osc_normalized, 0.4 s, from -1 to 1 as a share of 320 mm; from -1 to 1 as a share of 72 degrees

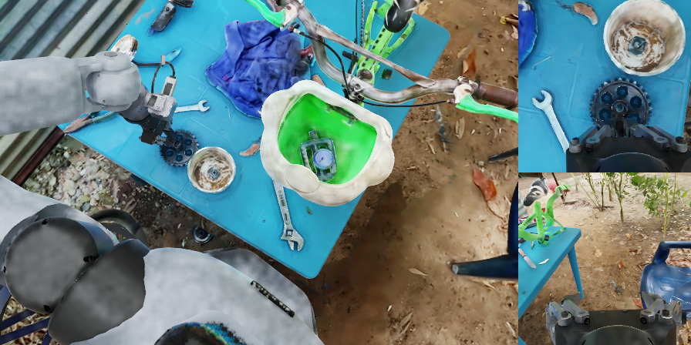R 293 -450 314, 75 32 -58, 38 -93 -2, 90. L 250 388 31, 4 -17 -98, -95 -31 1, 15. Camera 114 22 1036, 20 15 -97, 61 -80 0

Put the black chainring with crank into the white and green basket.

[0.000, 0.000, 0.000, 0.000, 0.000, 0.000, -1.00, -0.005, 0.116, 0.179, -0.001, -0.002, 0.000, 1.00]
